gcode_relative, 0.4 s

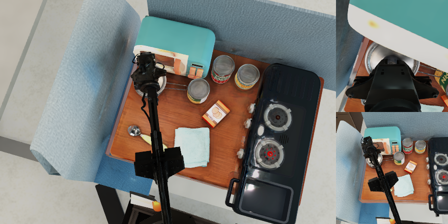R 425 190 63, 0 1 -100, 43 -90 0, 16. Camera 147 46 1039, 20 6 -98, 28 -96 -1

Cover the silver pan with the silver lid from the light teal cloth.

G91 G1 X-1.3 Y1.4 Z-5.0 A0.0 B0.0 C0.0 S0.0
